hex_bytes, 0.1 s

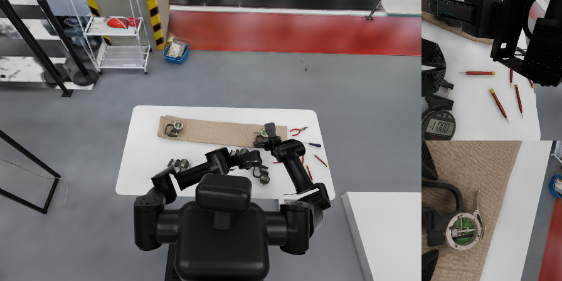R 328 1283 754, -9 75 65, 97 -10 24, 94. L 287 1239 589, 73 62 29, 15 26 -95, 0. Camera 1304, 1 86 50, 100 -1 0

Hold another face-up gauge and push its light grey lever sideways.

85D8187707FE8017F8054800800800800800800FFF
